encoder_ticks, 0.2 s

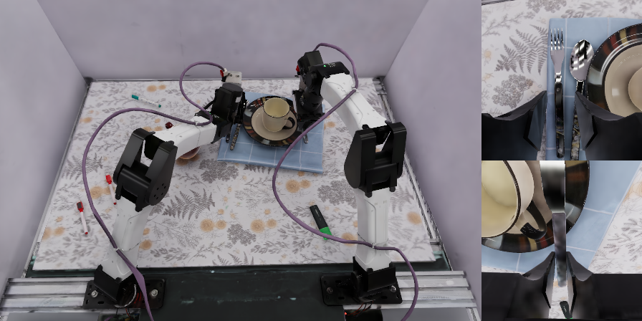R joints 13 131 122 -63 2 10, 475 -199 89, 31 2 -95, 5 -100 0, 14. L joints -31 133 99 2 -20 -12, 554 28 68, 86 -12 -50, -14 -99 0, 36. Camera -101 15 831, 52 -2 -86, -2 -100 1
2191,3539,3432,1333,2074,2159,14,1691,3560,3172,2069,1823,1916,36

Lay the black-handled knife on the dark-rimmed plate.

2188,3536,3428,1334,2075,2160,0,1689,3568,3170,2065,1823,1914,36
